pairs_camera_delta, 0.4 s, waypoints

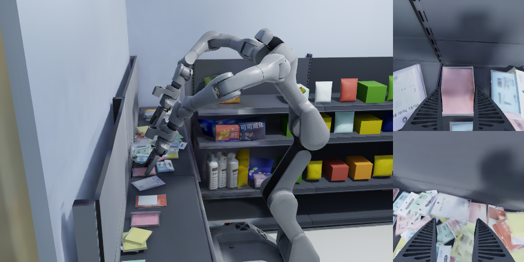R -240 -37 2129, -50 85 14, -31 -33 89, 86. L -241 184 1856, -51 84 20, -18 -33 93, 74. Camera 827, 0 -94 -34

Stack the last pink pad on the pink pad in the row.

R: position x=+0 y=+1 z=+0 rotation rx=-0.1 ry=+0.1 rz=+0.1 grip=+1 | L: position x=-3 y=-3 z=-1 rotation rx=+0.2 ry=+0.1 rz=+0.7 grip=-6
